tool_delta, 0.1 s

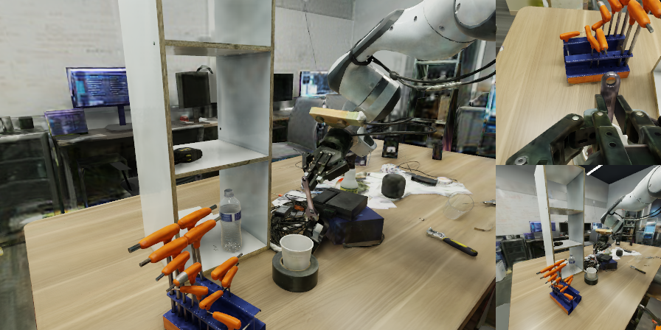R 152 260 698, -59 60 -54, -69 -1 73, 16. Camera 543, 0 29 96, 100 0 0

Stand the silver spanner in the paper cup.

R499521518497509503484
